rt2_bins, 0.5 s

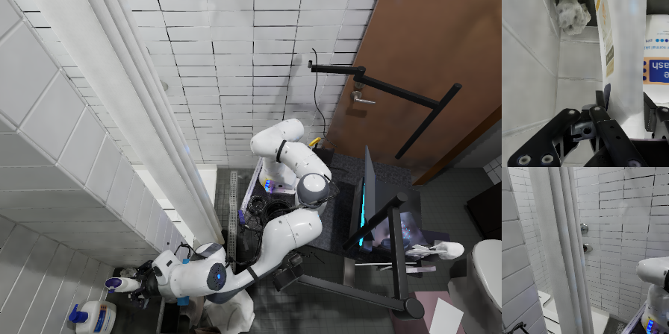R 328 693 276, 85 24 -47, -28 96 -3, 33. Camera -79 699 1120, 16 -55 -82, -96 -27 0

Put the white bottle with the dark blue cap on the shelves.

0 134 130 119 128 128 127 254
